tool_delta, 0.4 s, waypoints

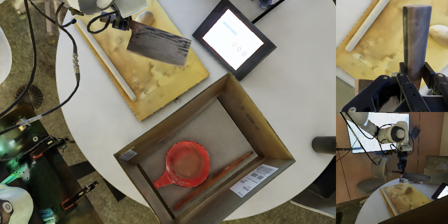R -94 643 356, 0 100 -1, 27 0 96, 29. Camera 933, 5 99 12, 100 -5 0

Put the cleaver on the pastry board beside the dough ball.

R529524556502501455471
